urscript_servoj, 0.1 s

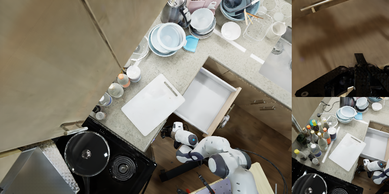R joints -22 92 18 -95 -41 202 2, 545 118 -229, 35 40 -85, -30 90 31, 0. Camera 702 173 1436, 7 -3 -100, -44 -90 0
servoj([-0.3885, 1.5976, 0.3114, -1.6543, -0.7087, 3.5183, 0.0388])
rq_move(254)

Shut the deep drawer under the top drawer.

servoj([-0.3960, 1.6234, 0.3612, -1.5886, -0.7287, 3.4567, 0.0306])
